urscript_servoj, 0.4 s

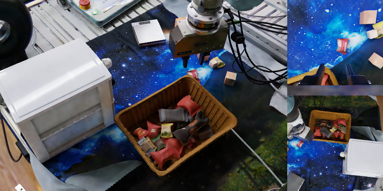R joints -25 -88 106 -108 -91 2, 484 -102 96, 0 -1 -100, -46 -89 1, 42. Camera 123 411 724, 46 -40 -79, -65 -76 1
servoj([-0.4397, -1.5354, 1.8487, -1.8899, -1.5821, 0.0355])
rq_move(156)

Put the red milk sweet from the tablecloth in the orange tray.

servoj([-0.4874, -1.4777, 1.8614, -1.9594, -1.5802, 0.0804])
rq_move(155)
